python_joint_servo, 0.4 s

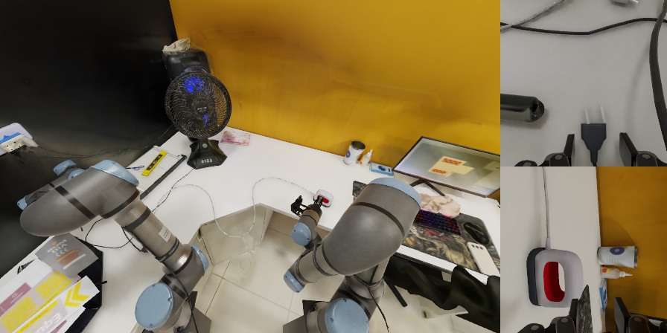R joints -44 -108 -155 22 23 -32, 497 -336 145, 80 -50 -34, 28 -18 94, 37. L joints -29 -122 -86 -81 87 170, 406 742 56, -11 -32 -94, -95 31 1, 44. Camera -73 11 965, 69 3 -73, 6 -100 2
right.servo_j([-0.769, -1.884, -2.697, 0.386, 0.401, -0.558])
right.gripper.move(0.037)
left.servo_j([-0.499, -2.137, -1.497, -1.417, 1.511, 2.965])
left.gripper.move(0.044)

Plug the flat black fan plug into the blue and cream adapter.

left.servo_j([-0.495, -2.216, -1.477, -1.422, 1.498, 2.975])
